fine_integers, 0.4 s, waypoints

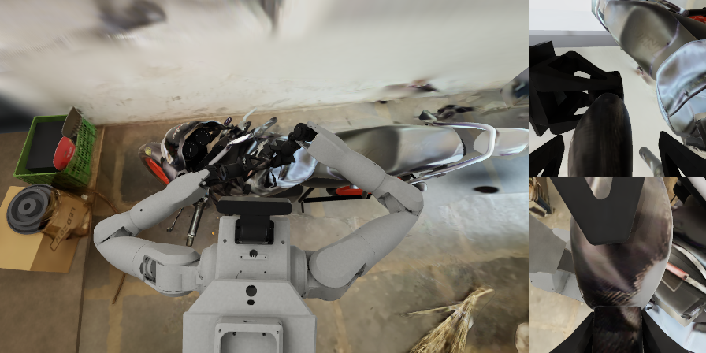R 440 -65 1246, -25 52 -82, 95 30 -10, 33. L 418 -2 1266, 36 -87 -33, -15 30 -94, 71. Camera -7 -21 2316, 34 -1 -94, 2 -100 1
43980,-6530,124604,-15526,-20443,-3734,3252,41799,-177,126595,-5022,23527,-16746,7137

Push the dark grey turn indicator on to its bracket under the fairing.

43959,-6546,124599,-15515,-20457,-3738,0,42012,-175,126707,-5042,23502,-16695,7218
